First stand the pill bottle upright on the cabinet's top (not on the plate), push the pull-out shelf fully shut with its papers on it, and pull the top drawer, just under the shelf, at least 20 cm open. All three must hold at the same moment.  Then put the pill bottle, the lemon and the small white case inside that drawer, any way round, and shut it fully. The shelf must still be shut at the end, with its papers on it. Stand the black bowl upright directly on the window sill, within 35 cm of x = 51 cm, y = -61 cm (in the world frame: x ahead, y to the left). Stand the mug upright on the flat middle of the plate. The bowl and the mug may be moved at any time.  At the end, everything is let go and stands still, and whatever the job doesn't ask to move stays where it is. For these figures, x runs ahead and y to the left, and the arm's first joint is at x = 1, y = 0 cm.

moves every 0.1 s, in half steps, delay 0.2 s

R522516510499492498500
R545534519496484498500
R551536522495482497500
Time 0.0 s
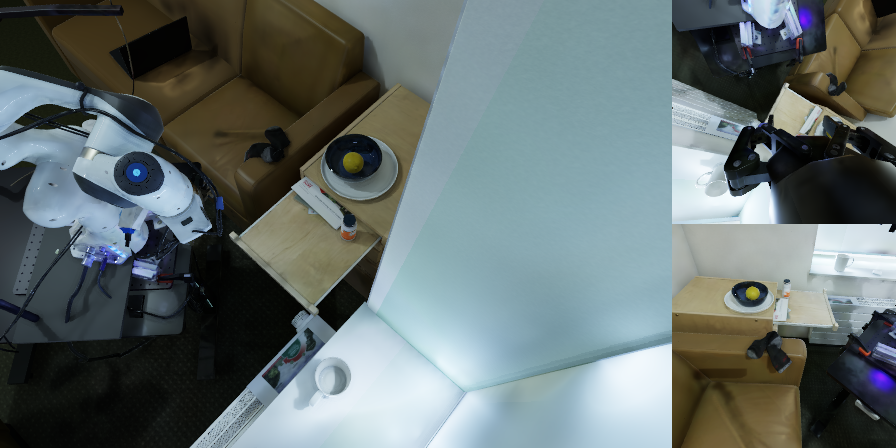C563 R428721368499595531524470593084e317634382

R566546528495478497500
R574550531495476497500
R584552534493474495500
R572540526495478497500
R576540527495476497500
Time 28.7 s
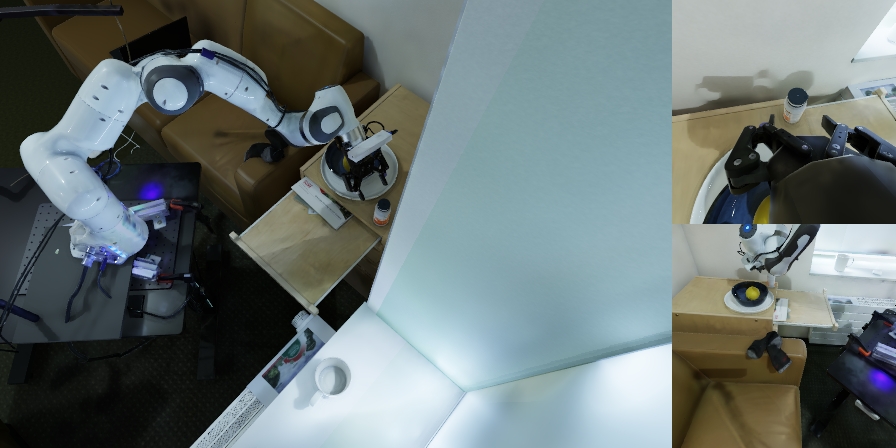C563 R534785421541573446419503442076e409679432

R426512435523536499460
R445512447520530496460
R445512445523532496466
R444512443526534494476
R453508454522528495485
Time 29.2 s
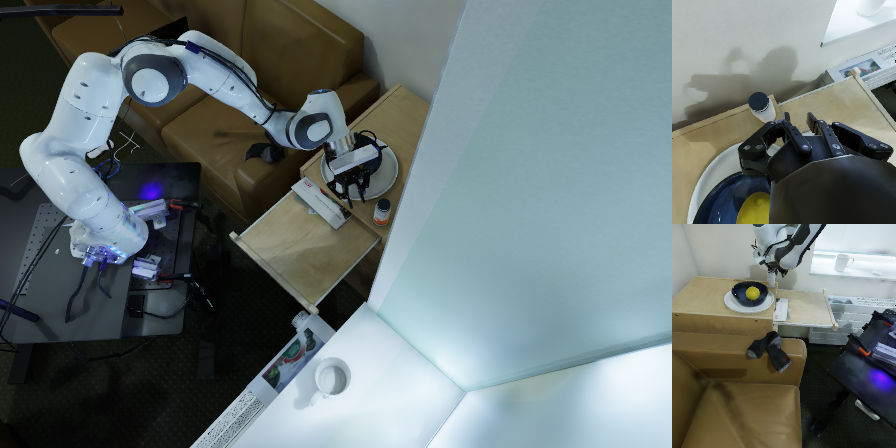C563 R520785411529580448409507459028e405667428

R449508449525530495494
R443508446527534495500
R453506454525530495500
R450506448525532495500
R445508445526536494500
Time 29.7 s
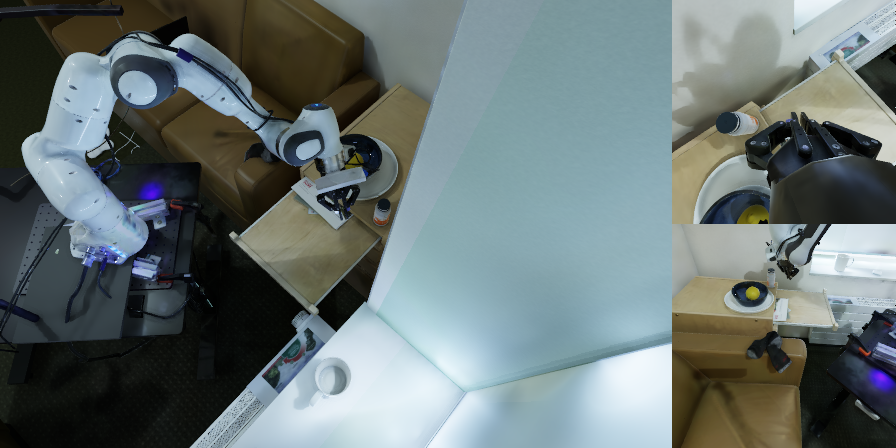C563 R510788401521587455403512479009e404661422

R454508455522530495500
R450508448523532493500
R446510446526536494500
R455508454522530495500
R452506447523532496500
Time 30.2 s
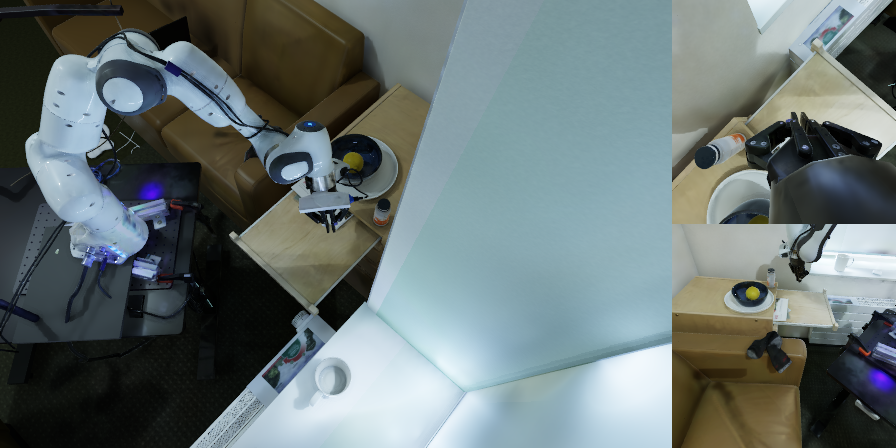C563 R500791392514593465401515500009e403655414

R448508442525536495500
R458506451522530495500
R452506444522530495500
R449508441525532495500
R457506450520526496500
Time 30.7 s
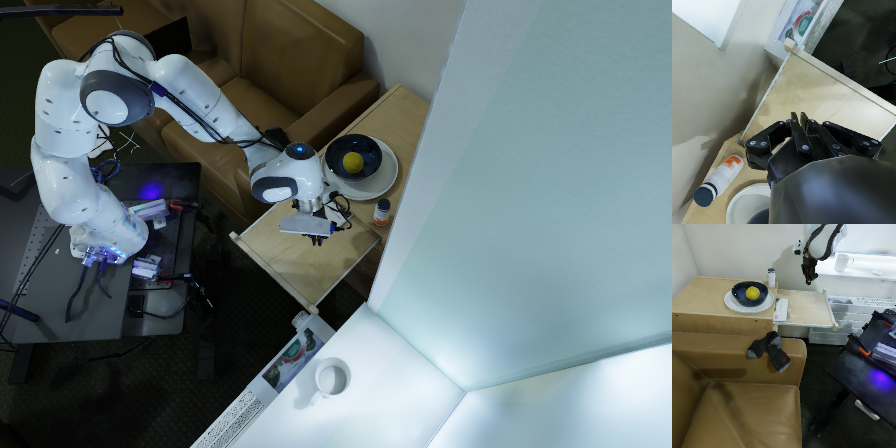C563 R490794383509597477404514522009e401651404

R453506442523528496500
R450508438523532496500
R459506449520526496500
R454508440520528496500
R450510438523532496500
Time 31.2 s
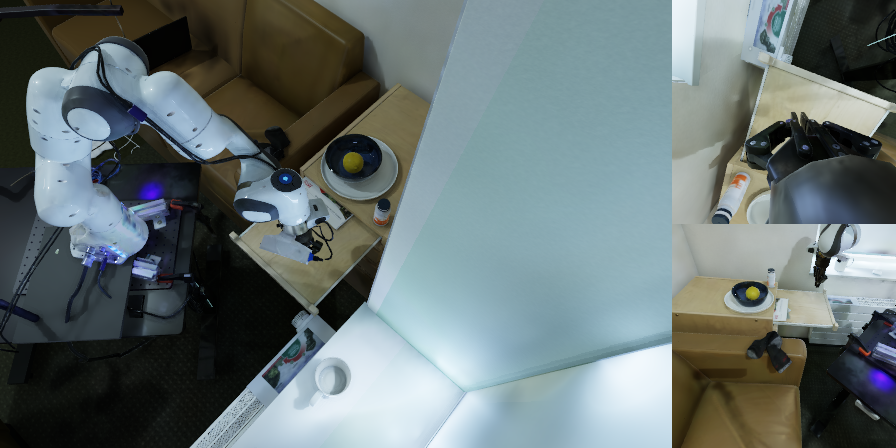C563 R481796374507599491410510543009e400647394

R457510447520528496500
R454514440517526496500
R451520437517524496500
R446526433517524496500
R446538430515518495500
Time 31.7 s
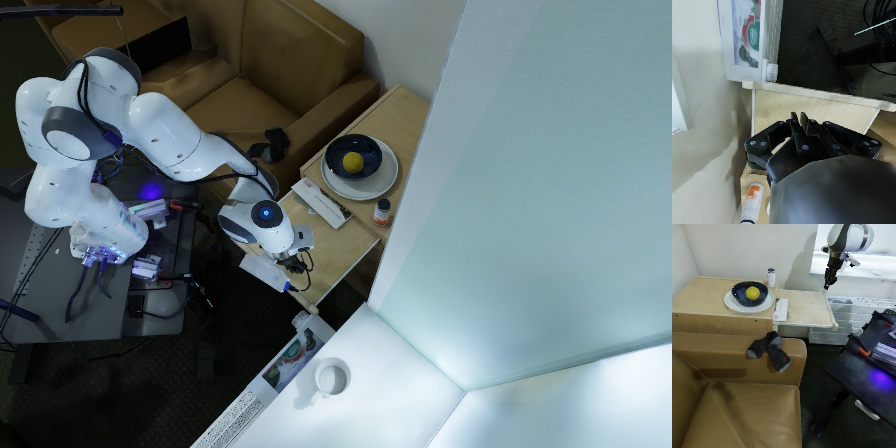C563 R471798364507600504420504559009e398646383

R447548429509514495500
R450556429506508495500
R466552448503506497500
R482572463
R496584477
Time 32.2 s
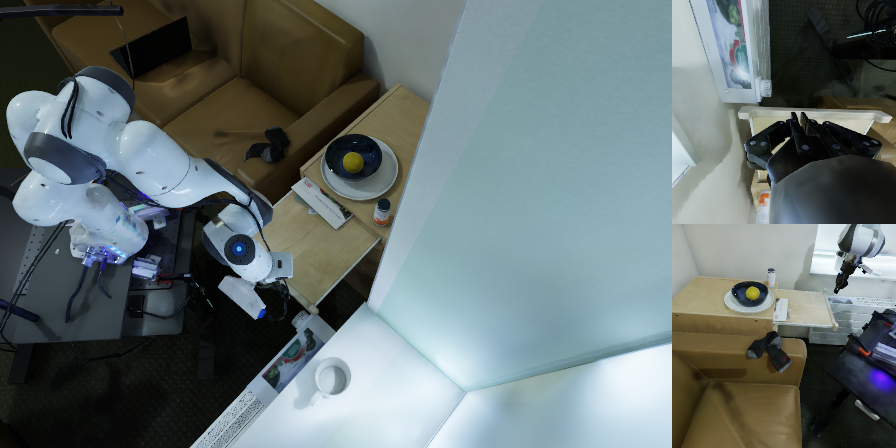C563 R460804353511599512426500567009e396646371

R504592483
R510584484500502497500
R515576484
R520568483
R521560485
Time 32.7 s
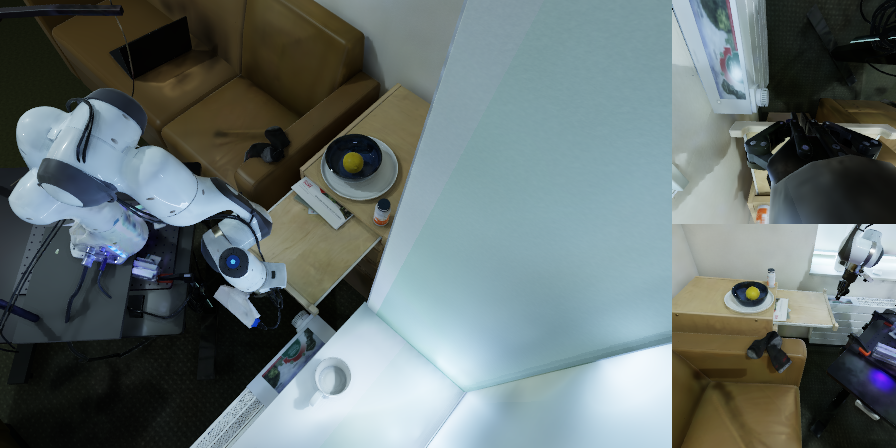C563 R456814352511599513426500567009e400652364

R521556487
R519550489
R518548487
R517546486
R515546484
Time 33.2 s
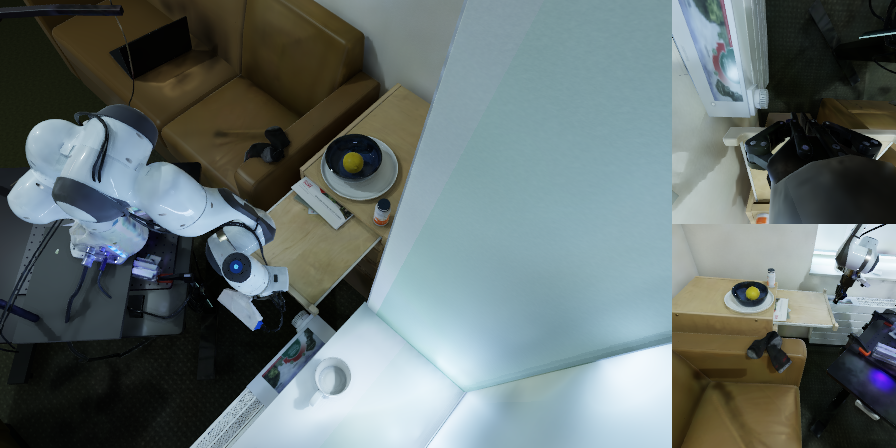C563 R457820352512598513426500567009e404658360

R514544485
R513538484
R511532482
R511528482
R508526482
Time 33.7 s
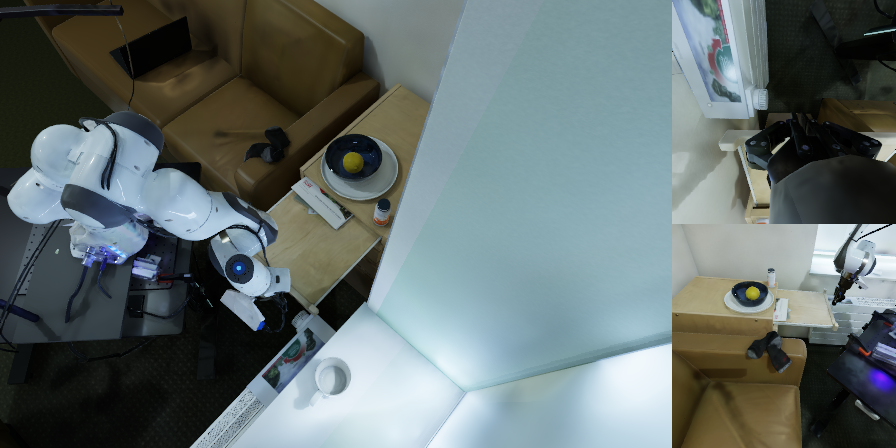C563 R458823353512598513426500567009e406661359

R508526482
R507524486
R505518490
R503510495
R502502496
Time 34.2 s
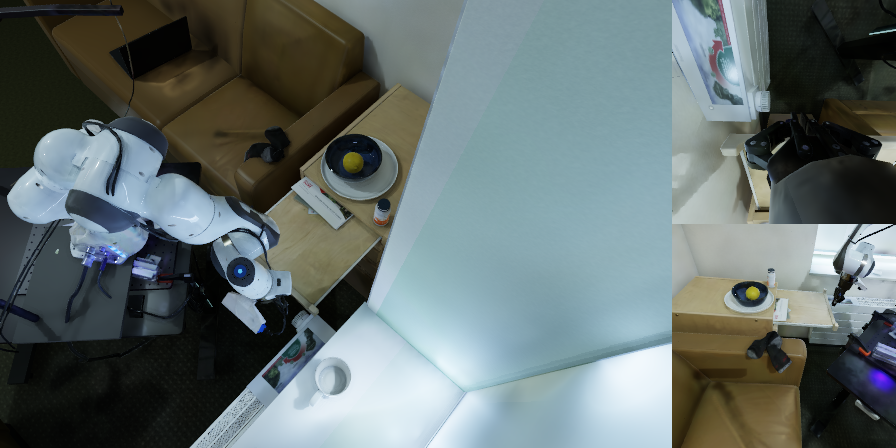C563 R459826351512598513427500568009e407663357

hold
R499494498
R496494498
R496494498
R496494498
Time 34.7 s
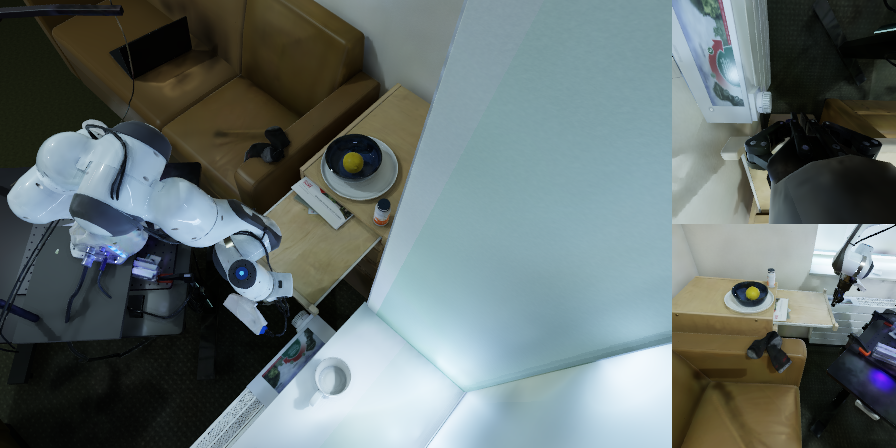C563 R460827351512598513427500568009e408665357

R497494500
R496494501
R497494503
R497494503
R497494503
R497496503
R495498504
R495498504
R497500503
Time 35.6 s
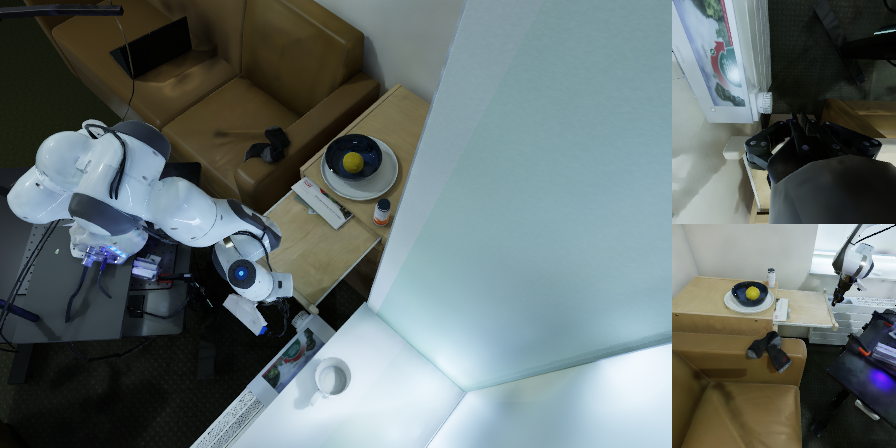C563 R460827350513598513427501568009e408664357

hold
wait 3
R510500512
R521500522
R529500531
R537500537
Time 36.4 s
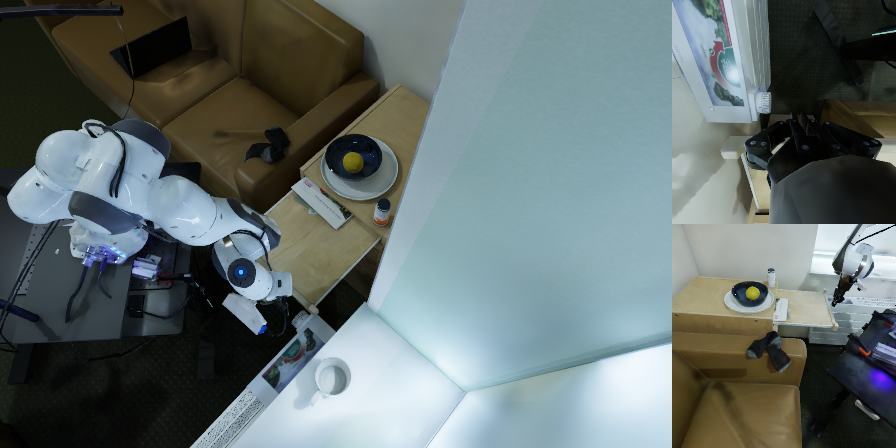C563 R460827351512598512426501568009e408664358

R541502536
R543504535
R550506544
R564506556
R579506574
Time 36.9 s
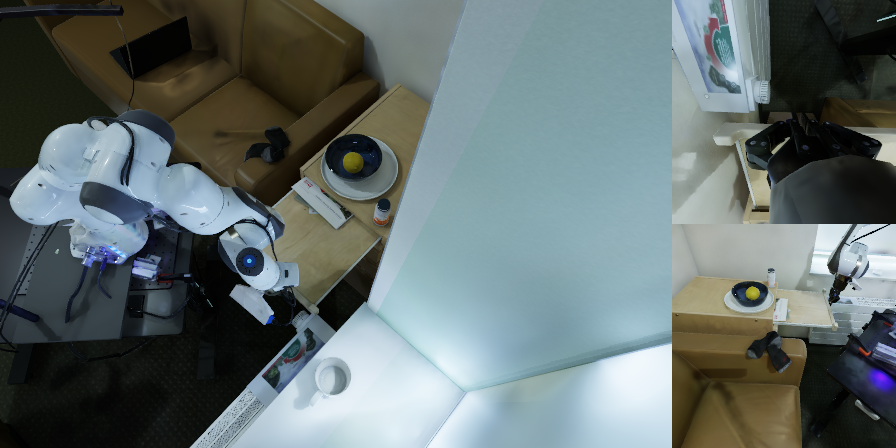C563 R464826357512599511426501567009e410664364

R591508585
R596510591
R577512568
R574514565
R573518564
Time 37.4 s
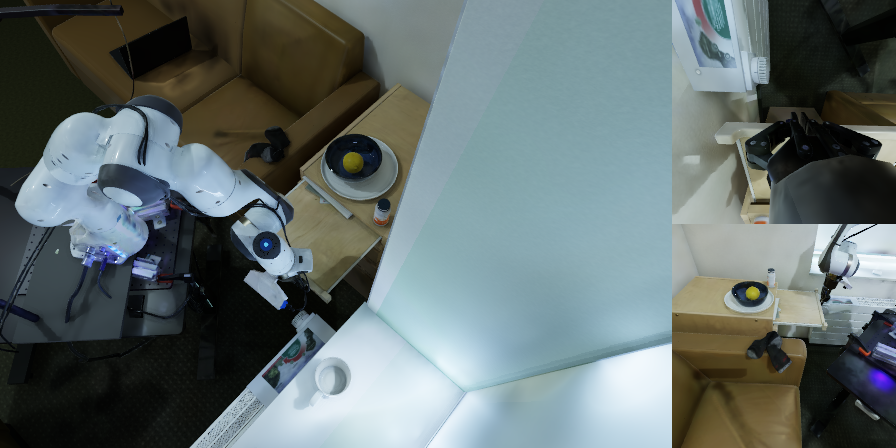C563 R474825368512599511426501567009e414665373

R580520569
R568520555
R573520561
R576520564
R583520569
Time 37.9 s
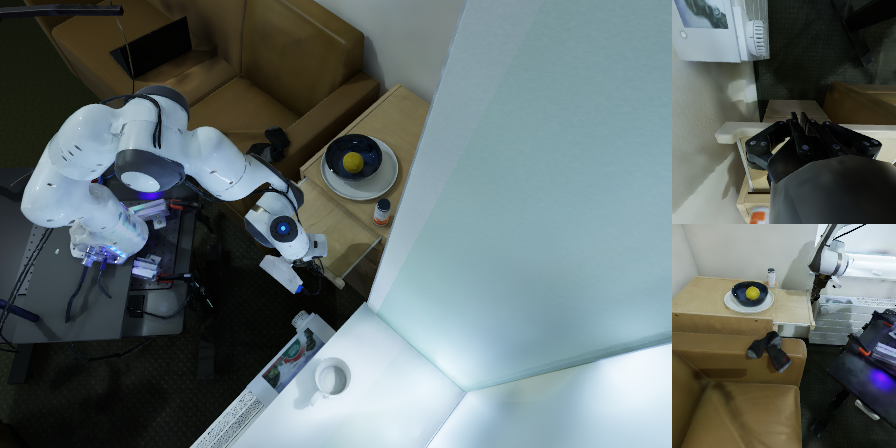C563 R484824379512599512426501568009e417667382

R569520557
R572520560
R576522561
R583522569
R570522554
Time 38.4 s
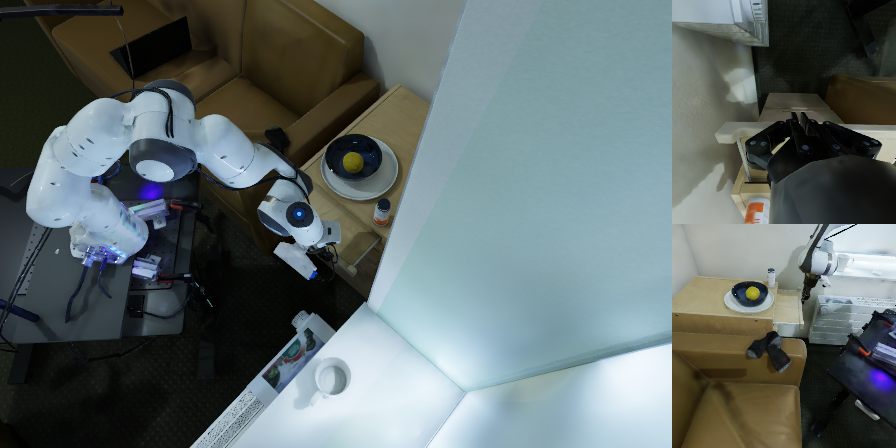C563 R493824389512598512426501568009e419671390

R573522558
R576522561
R579522564
R566522549
R563518546
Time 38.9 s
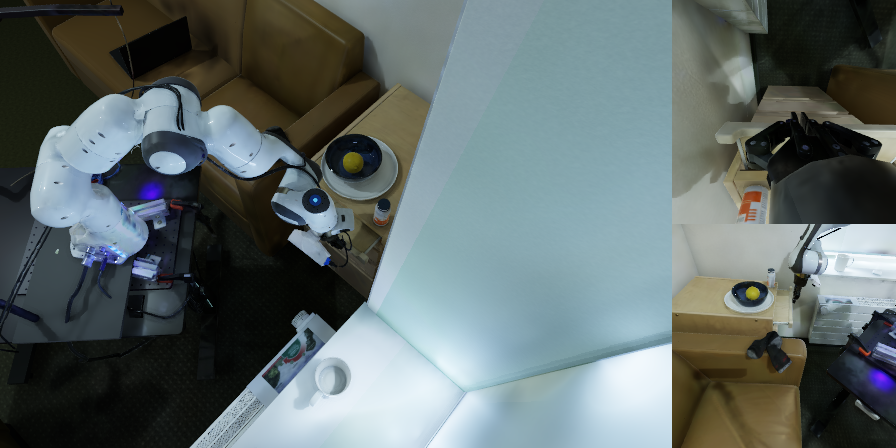C563 R503824400512598513426500568009e421675397

R557516539
R546516529
R543516526
R541516523
R539516522
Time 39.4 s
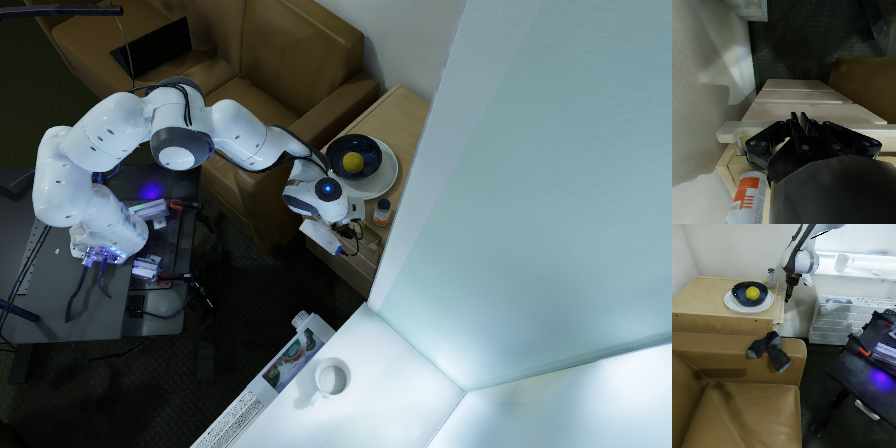C563 R510824408512598513426500568009e422679401

R537516519
R533518517
R530522514
R526524512
R525524510
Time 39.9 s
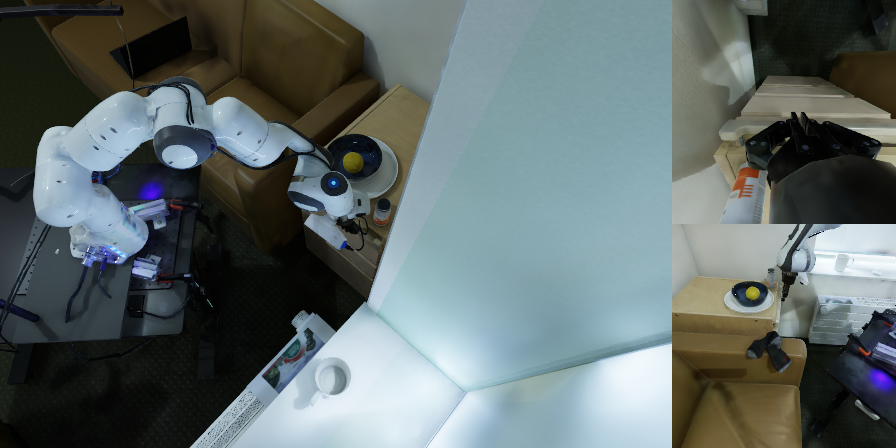C563 R514823411512598513426500567009e422680403

R523524509
R523524509
R523524509
R521524506
R518524503
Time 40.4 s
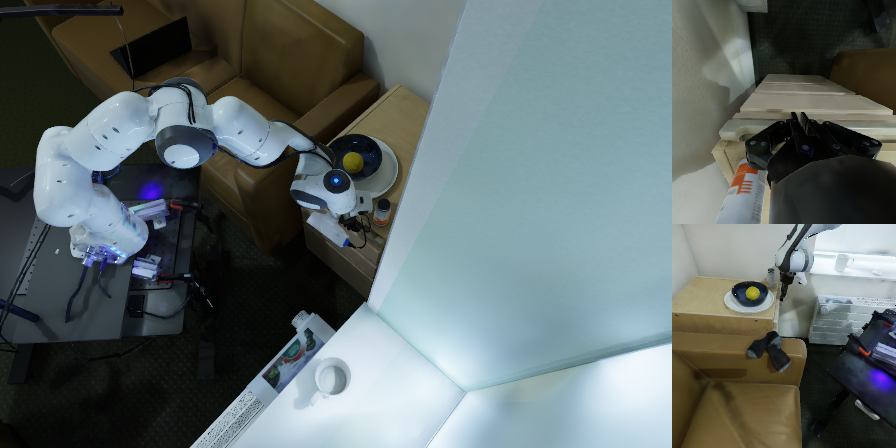C563 R516823413512598513426500567009e422681404

R518524503
R518524503
R518524503
R518522503
R517520504
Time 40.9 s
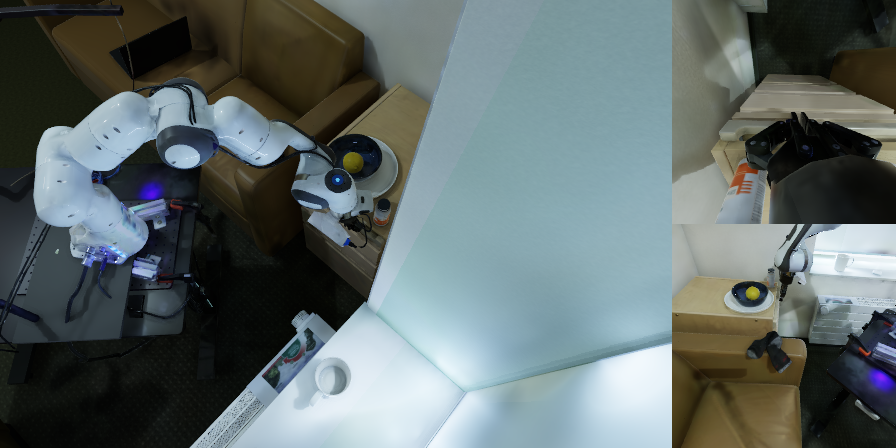C563 R516823413512598513426500568009e422682404

R515518505
R515514505
R512510505
R512506505
R511502507
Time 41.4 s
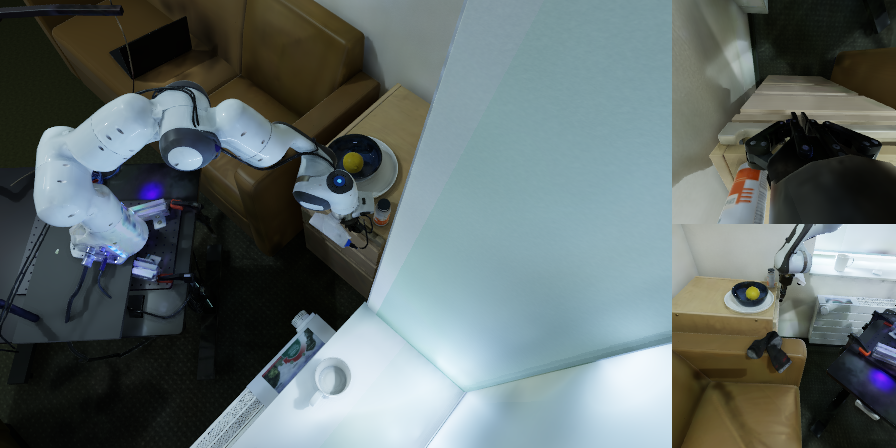C563 R517825413511599512426500568009e423684404

R508500506
R508498506
R508498506
R500500500510510497513
R494500492516520494513
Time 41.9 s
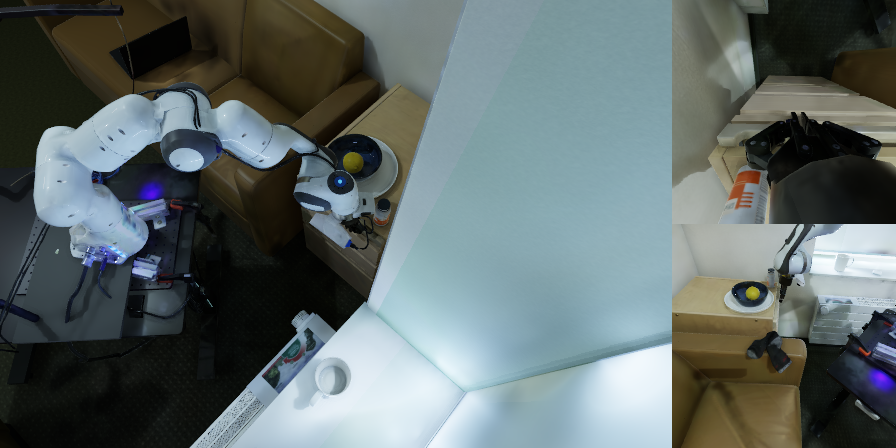C563 R517826413511599512427500568009e424685404

R481502484526532491510
R468502480533538490500
R457502474534540487500
R449500468532540488500
R442496463530538492500
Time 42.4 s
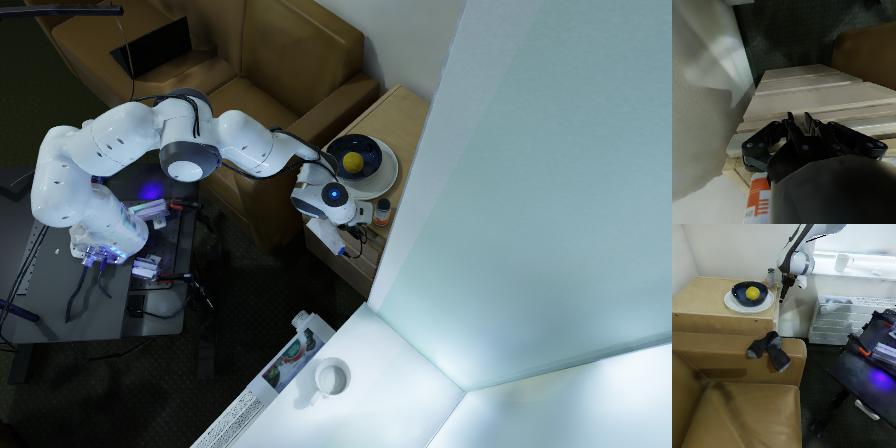C563 R518827411518596521438494579022e424685397

R440494464529536494500
R446494470529536497500
R452498478527536501500
R460506487528536505500
R466510495526536506500
